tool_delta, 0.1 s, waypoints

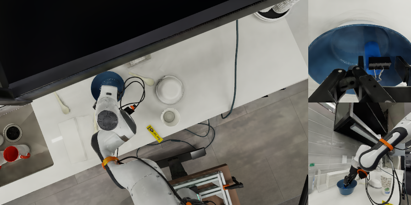R -245 937 74, -26 91 33, -80 -1 -61, 52. Camera 1013, 0 100 4, 100 0 0

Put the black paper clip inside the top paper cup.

R500500500500500500448
